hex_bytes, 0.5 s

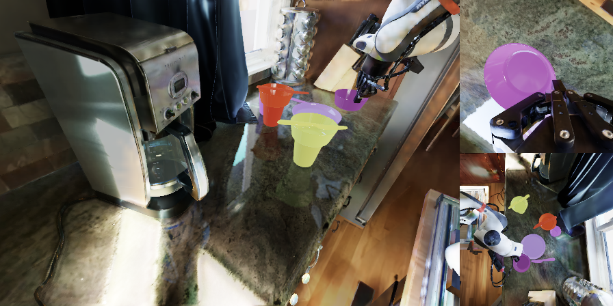R 471 328 759, 3 97 25, -11 26 -96, 1. Camera 420, 1 61 79, 100 -2 0

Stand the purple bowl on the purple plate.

5818E476D800800800FFF
